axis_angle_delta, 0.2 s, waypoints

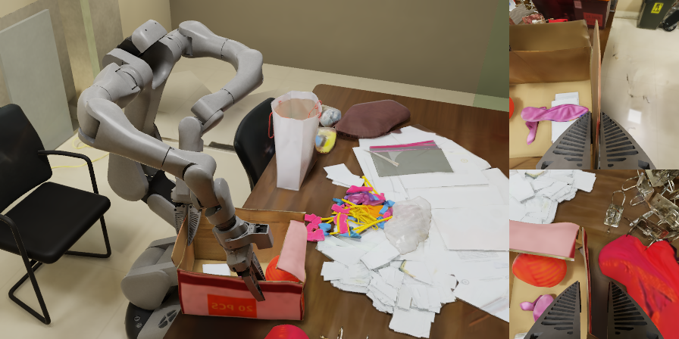R 546 -446 137, 36 8 -93, 24 -97 1, 49. L 274 -353 151, 12 -50 -86, -97 -24 0, 13. Camera 902 -1456 1265, -29 77 -56, 94 35 0

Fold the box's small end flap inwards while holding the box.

right position: 0.4 0.3 -0.1; rotation: 0.82 -0.52 -0.23 0.6; gripper: 5.0
left position: 0.0 0.0 0.0; rotation: 0.03 0.42 -0.91 0.1; gripper: 0.8
